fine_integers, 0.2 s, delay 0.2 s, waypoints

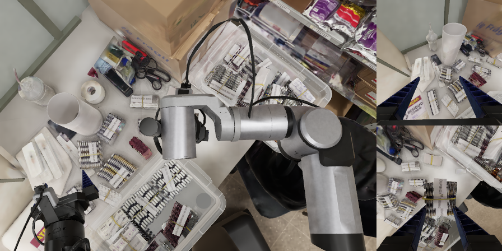R 404 -112 200, 11 -8 -99, -54 -84 1, 64. L 441 231 208, 81 -10 -57, -13 -99 -1, 103. Camera 303 -71 1105, 13 -7 -99, -46 -89 0
40411,-11186,20003,29612,-8727,2074,6398,44122,23093,20847,27342,-1899,14238,10340

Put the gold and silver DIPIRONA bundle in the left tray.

32577,-2308,20590,25982,-16200,1853,2324,44122,23093,20847,27342,-1899,14238,10340
